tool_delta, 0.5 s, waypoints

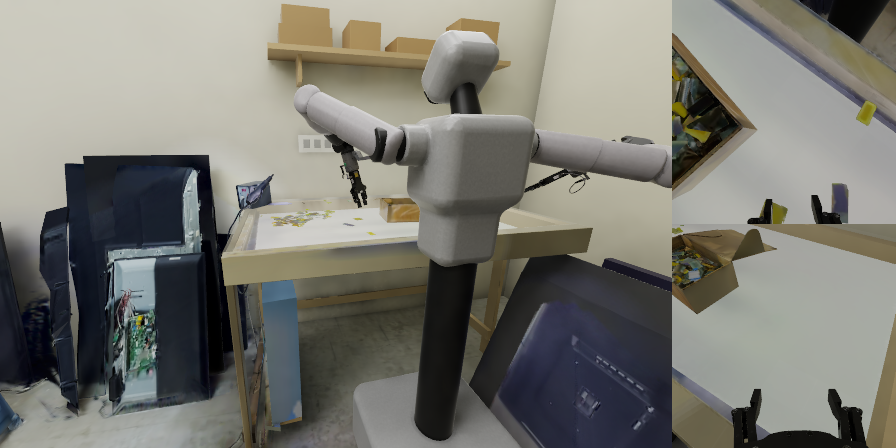R 797 169 1140, -55 58 60, 74 0 67, 70. L 110 228 1153, 28 95 -12, -58 6 -81, 44. Camera 314, 0 27 96, 100 0 0

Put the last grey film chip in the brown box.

R500500500500500500501 L459572508490497510501
